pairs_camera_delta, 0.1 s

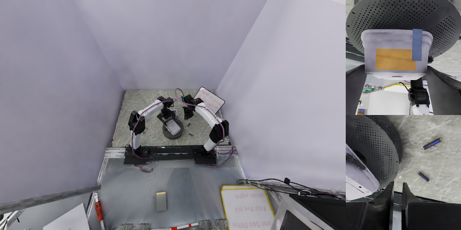R 118 28 915, -21 32 92, 97 -9 25, 12. L -30 64 918, 12 62 78, 75 -57 33, 84. Camera 972, 3 -50 -87

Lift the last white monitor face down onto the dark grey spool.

R: position x=-9 y=-25 z=+28 rotation rx=+5.8 ry=-12.3 rz=-21.4 grip=+11 | L: position x=-68 y=-6 z=-15 rotation rx=-1.2 ry=+2.2 rz=+2.0 grip=-41
